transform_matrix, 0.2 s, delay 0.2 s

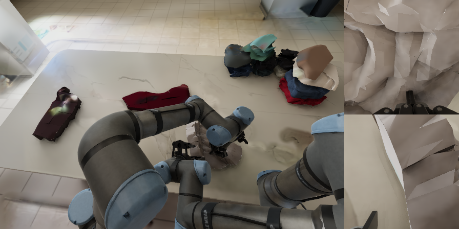R 280 -38 67, 50 -39 -77, -14 -92 37, 87. L 313 -133 63, -16 23 -96, -85 -53 2, 0. Camera 7 4 875, 54 11 -84, 13 -99 -4
right matrix: 0.854 -0.137 0.502 0.280 0.079 -0.919 -0.386 -0.038 0.514 0.370 -0.774 0.067; gripper: 0.087
left matrix: 0.502 -0.849 -0.163 0.313 -0.819 -0.527 0.225 -0.133 -0.277 0.021 -0.961 0.063; gripper: 0.000

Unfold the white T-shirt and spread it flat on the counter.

right matrix: 0.853 -0.137 0.503 0.278 0.077 -0.922 -0.381 -0.035 0.515 0.364 -0.776 0.070; gripper: 0.088
left matrix: 0.502 -0.849 -0.165 0.313 -0.818 -0.528 0.227 -0.133 -0.280 0.021 -0.960 0.063
